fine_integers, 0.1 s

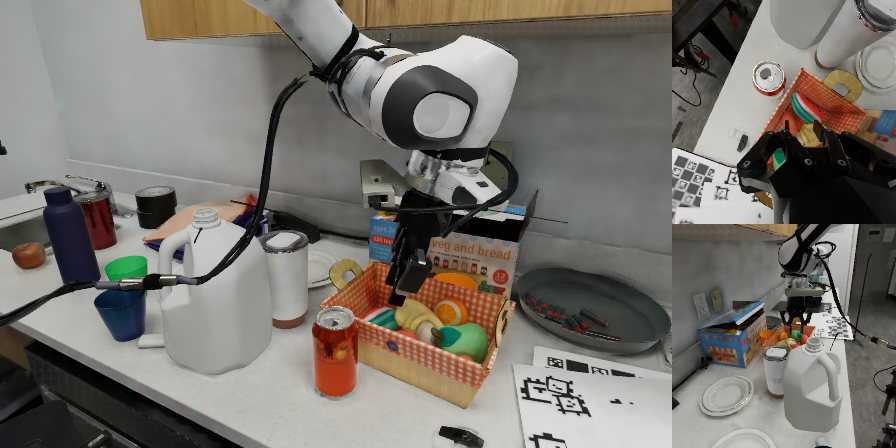R 597 -42 133, -12 23 -96, 72 69 7, 47. Camera 178 -348 448, 64 67 -38, 72 -70 -1
59695,-4157,13256,-11332,-26945,-2486,4682

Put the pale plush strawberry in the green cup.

60981,-5964,11571,-11118,-26898,-1638,4690
